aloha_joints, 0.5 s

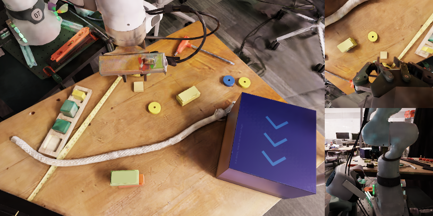R joints -13 4 18 -142 -3 146 -128, 475 40 53, 1 -1 -100, -71 -71 0, 50. Camera 779 -190 588, -30 35 -89, 75 66 0
[-0.230, 0.074, 0.311, -2.475, -0.056, 2.549, -2.237, 0.61]

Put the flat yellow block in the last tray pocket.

[-0.205, 0.108, 0.283, -2.448, -0.039, 2.538, -2.262, 0.60]
